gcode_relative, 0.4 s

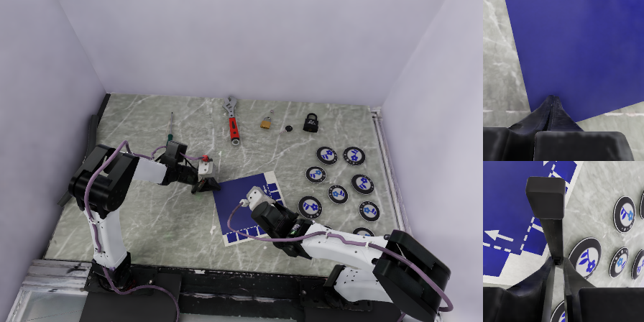R 229 -159 62, 76 4 -64, 56 -55 62, 9. L 319 62 20, 2 -92 -40, -100 -2 -1, 0. Camera -133 -42 920, 53 3 -85, 6 -100 1

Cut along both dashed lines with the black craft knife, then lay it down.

T1 G91 G1 X0.0 Y0.1 Z-0.1 A0.0 B-0.2 C0.4 S0.2
T2 G91 G1 X0.7 Y-0.8 Z0.0 A0.0 B-0.3 C0.0 S0.0
